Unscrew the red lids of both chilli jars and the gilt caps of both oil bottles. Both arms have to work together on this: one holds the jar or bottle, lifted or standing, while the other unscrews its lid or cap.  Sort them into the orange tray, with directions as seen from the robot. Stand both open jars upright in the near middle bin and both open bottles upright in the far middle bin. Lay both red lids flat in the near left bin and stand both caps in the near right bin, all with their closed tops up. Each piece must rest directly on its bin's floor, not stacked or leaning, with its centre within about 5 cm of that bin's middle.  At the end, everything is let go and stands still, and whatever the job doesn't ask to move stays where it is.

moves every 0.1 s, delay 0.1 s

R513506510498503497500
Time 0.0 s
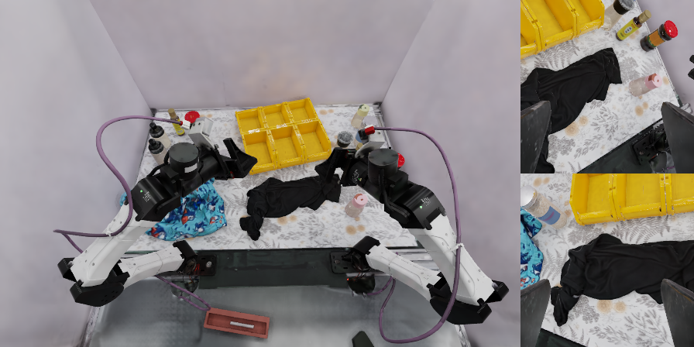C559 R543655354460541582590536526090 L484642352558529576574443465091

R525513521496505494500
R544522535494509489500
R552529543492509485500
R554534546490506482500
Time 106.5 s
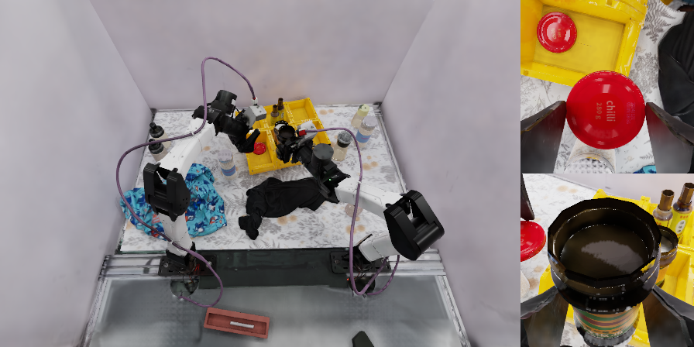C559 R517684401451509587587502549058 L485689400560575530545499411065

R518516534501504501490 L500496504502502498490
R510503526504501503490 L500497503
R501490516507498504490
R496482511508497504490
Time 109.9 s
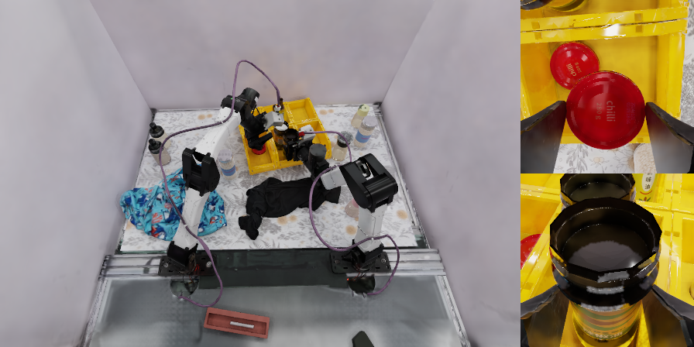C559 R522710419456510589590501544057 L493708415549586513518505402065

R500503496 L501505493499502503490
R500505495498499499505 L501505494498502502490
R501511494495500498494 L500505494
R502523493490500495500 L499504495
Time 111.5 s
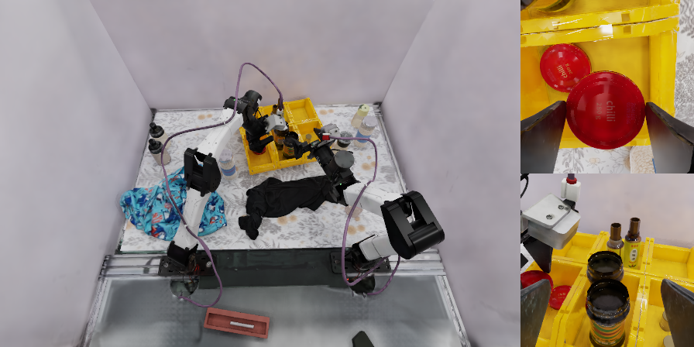C559 R532671399455482587589499546090 L494709412548587510515503401065

R519518461464487479500 L500498501
R517526462460477474500 L500498501
R518529455458469471500 L500498501
R520539444456461469500 L500498501
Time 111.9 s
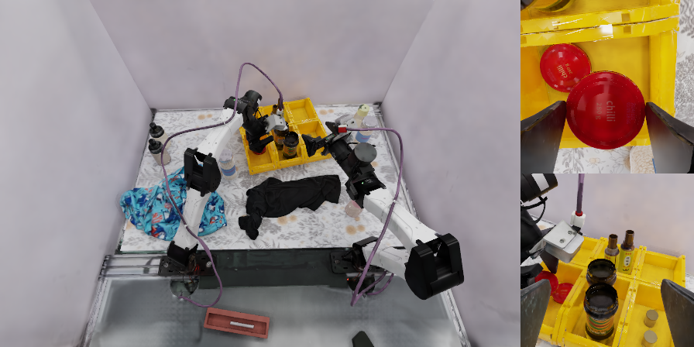C559 R538657392447491584585492552090 L494709412548587510515503401065

R521547434454454468500 L500498501
R519552428454452470500 L501498501
R518554424454451473500 L501498500
R513554430456458479500 L501498500
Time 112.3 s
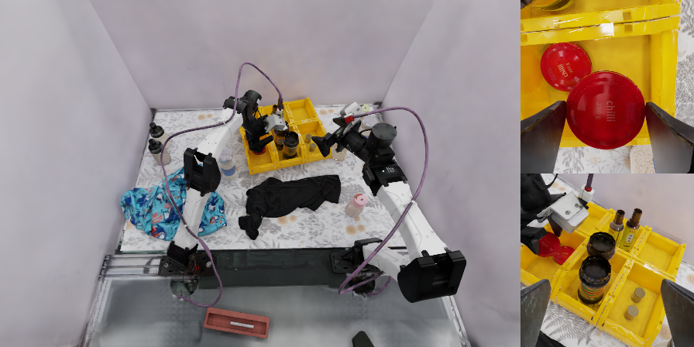C559 R543655388434513574571480567090 L494709413548587510515503401065

R510553435459464485500 L501498500
R506548438462471491500 L501498500
R502543443465477496500 L501498500
R498540449468483499500 L501498500
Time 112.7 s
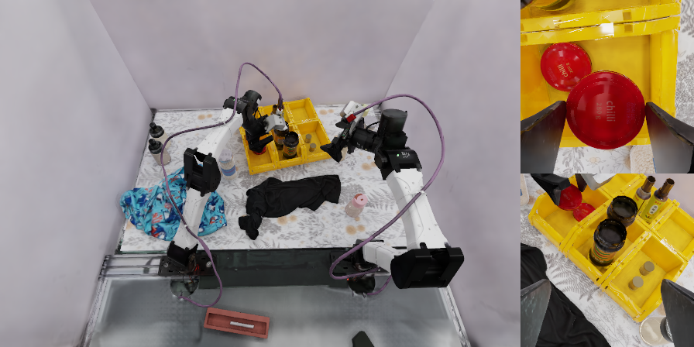C559 R548659382425532558554478582090 L494709413548587510515503401065

R494540456470488502500 L501498500
R493539463472493502500 L501498500
R495536469474496503500 L501498500
R496533473475497503500 L501498500
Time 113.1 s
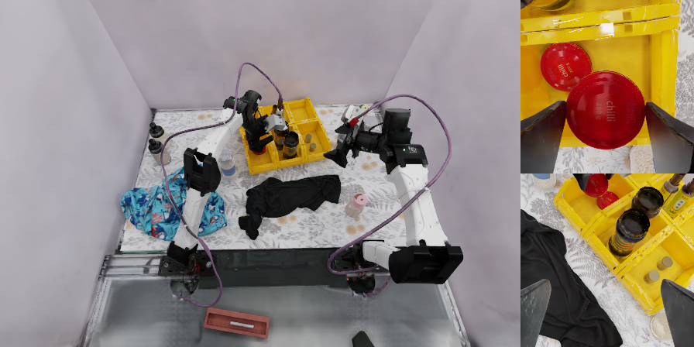C559 R547660378421535550546481586090 L494709413548587510515503401065

R497533474475498503500 L501498500
R497532475475499502500 L501498500
R499528476477500502500 L501498500
R499523477481500501500
